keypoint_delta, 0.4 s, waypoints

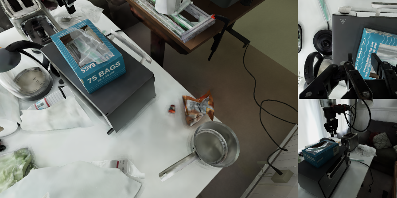R -227 285 436, -4 100 8, 76 9 -65, 39. Camera 623, 1 89 45, 100 -1 0

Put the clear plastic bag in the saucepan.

R524492459514505494503496470
